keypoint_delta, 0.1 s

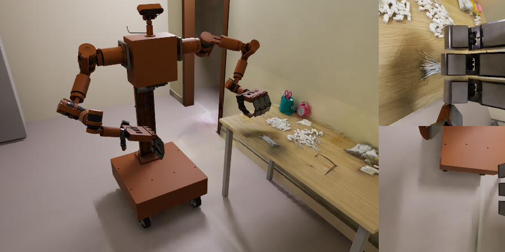R -308 880 1357, -47 88 -8, -85 -41 34, 114, tips -128 -31 147, -224 -160 110, -202 -193 104, -174 -219 95. L 414 839 1685, 14 99 -6, 89 -15 -43, 4, tips -136 70 118, -103 75 109, -78 99 109, -56 123 98. Base. Camera 987, 0 47 88, 100 0 0

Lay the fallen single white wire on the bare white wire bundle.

R500500500496498501504502499t500500500i499499500m500500500r499499499 L500500500496501502504499498t500500501i500500500m500500500r501499500 B510501505
